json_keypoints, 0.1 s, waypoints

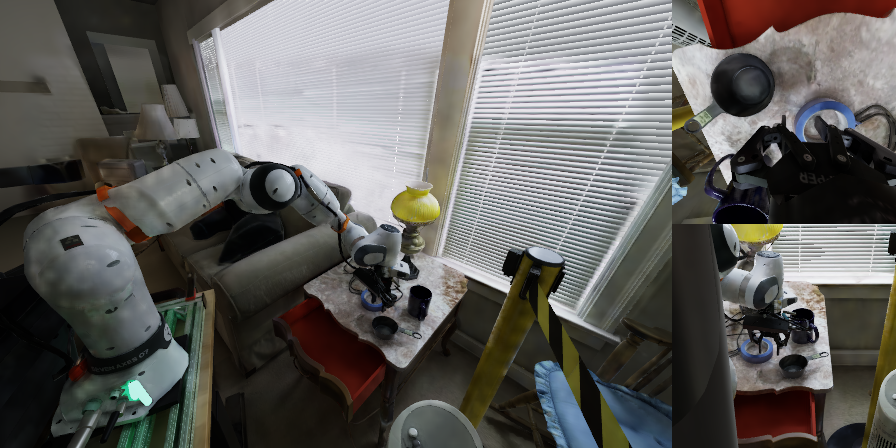R 682 116 31, -4 0 -100, -19 98 0, 55. Camera 254 -460 744, 35 82 -45, 92 -39 0
{"arm": {"points": [686.4, 116.0, 150.9, 689.2, 78.9, 30.8, 674.9, 152.5, 31.1]}}

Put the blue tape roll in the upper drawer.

{"arm": {"points": [694.6, 118.9, 139.6, 700.7, 81.9, 19.7, 687.6, 155.5, 19.6]}}
